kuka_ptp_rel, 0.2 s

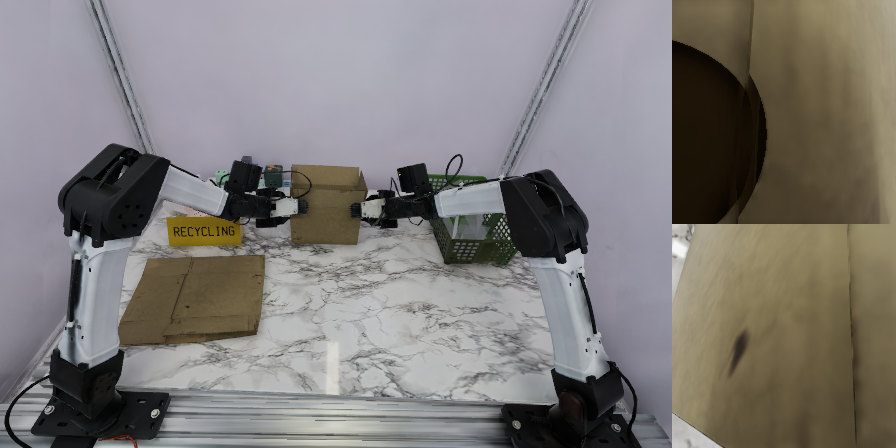R joints 27 132 93 3 -23 -77, 513 -68 83, 48 68 -55, 68 11 73, 37. L joints -22 122 74 11 16 72, 506 150 84, 64 -54 -55, -68 -5 -73, 37. Camera -207 31 640, 77 -2 -64, 1 -100 5

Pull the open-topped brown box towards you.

R: PTP_REL {A1 2.19, A2 -4.65, A3 -7.66, A4 3.39, A5 2.41, A6 1.57}
R: GRIP(37.2)
L: PTP_REL {A1 -0.86, A2 -4.49, A3 -6.47, A4 1.89, A5 -0.32, A6 0.04}
L: GRIP(37.8)
